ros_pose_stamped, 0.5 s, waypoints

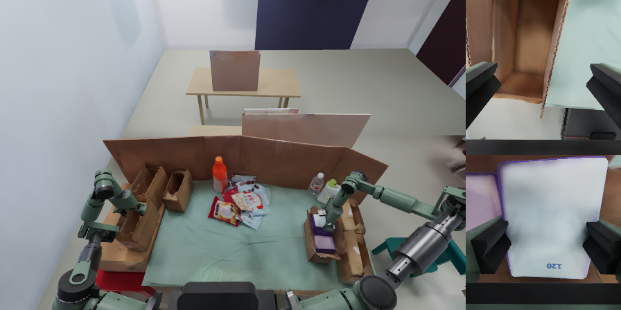R 405 -504 175, 0 0 -100, 99 -11 0, 59. L 414 457 270, 1 0 -100, 4 -100 1, 75. Camera -77 -31 1254, 67 0 -75, -1 -100 -1
right_pose: {position: {x: 0.4050, y: -0.5036, z: 0.1752}, orientation: {x: -0.744, y: -0.668, z: 0.000, w: 0.001}}
right_gripper: {position: 0.0590}
left_pose: {position: {x: 0.4135, y: 0.4565, z: 0.2699}, orientation: {x: 1.000, y: 0.018, z: 0.007, w: 0.002}}
left_gripper: {position: 0.0754}

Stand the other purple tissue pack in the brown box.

right_pose: {position: {x: 0.4047, y: -0.5037, z: 0.1453}, orientation: {x: -0.746, y: -0.666, z: 0.001, w: -0.001}}
right_gripper: {position: 0.0179}
left_pose: {position: {x: 0.4124, y: 0.4546, z: 0.2695}, orientation: {x: 1.000, y: 0.018, z: 0.007, w: 0.002}}
